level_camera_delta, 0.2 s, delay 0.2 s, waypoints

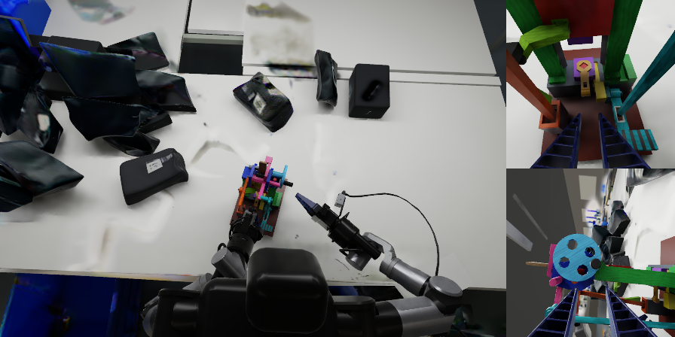R 181 1072 331, -70 -5 71, 4 99 11, 35. L 22 1205 292, 27 56 78, 94 1 -34, 24. Camera 1298, 2 93 38, 100 -2 0

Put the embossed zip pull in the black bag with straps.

R500500500500500500501 L502497518503493498501
